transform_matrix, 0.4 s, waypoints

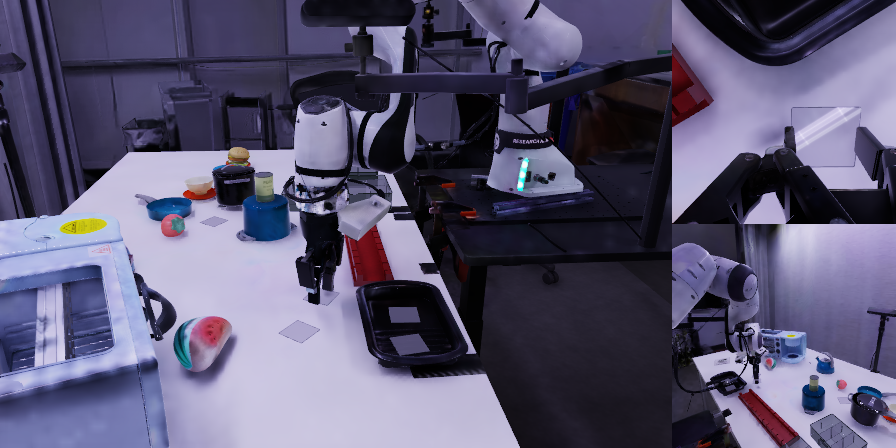R 487 405 26, 1 0 -100, 48 88 1, 49. Camera 500 1313 534, -4 -92 -38, -100 5 0
matrix: -0.875 0.483 0.010 0.487 0.483 0.875 0.001 0.405 -0.008 0.006 -1.000 0.026; gripper: 0.049

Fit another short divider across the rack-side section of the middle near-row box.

matrix: -0.913 0.407 0.011 0.497 0.407 0.913 -0.008 0.371 -0.013 -0.003 -1.000 0.089; gripper: 0.035
